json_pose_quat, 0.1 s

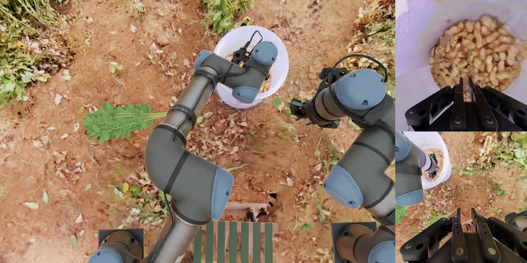R 418 -159 445, -1 0 -100, -45 -89 0, 26. L 633 -74 95, -1 0 -100, 80 -61 -1, 14. Camera 270 158 1304, 14 -2 -99, -3 -100 1
{"right": {"position": [0.418, -0.159, 0.445], "rotation": [0.002, -0.973, 0.232, 0.003], "gripper": 0.026}, "left": {"position": [0.633, -0.074, 0.095], "rotation": [0.003, -0.896, -0.444, 0.002], "gripper": 0.014}}

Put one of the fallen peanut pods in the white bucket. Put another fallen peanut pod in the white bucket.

{"right": {"position": [0.418, -0.158, 0.445]}, "left": {"rotation": [0.003, -0.896, -0.444, 0.003], "gripper": 0.026}}
